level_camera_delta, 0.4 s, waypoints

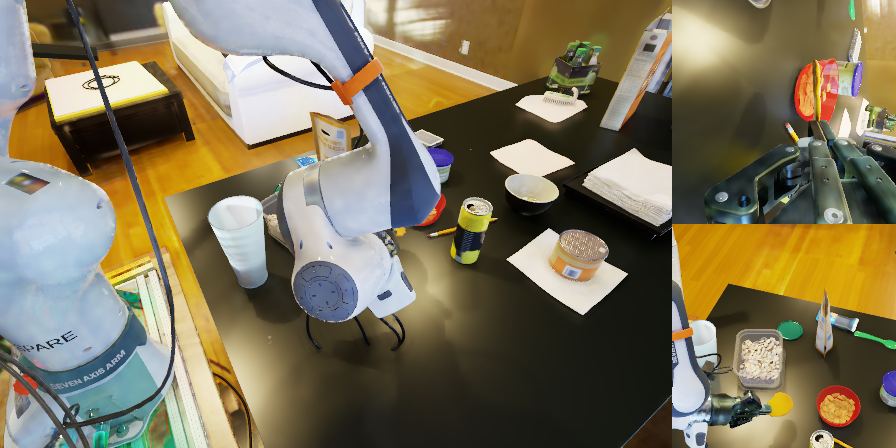R 87 465 502, 31 51 80, 20 -86 48, 3. Camera 568, -2 66 75, 100 3 0

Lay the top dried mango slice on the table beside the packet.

R504558490497497500497
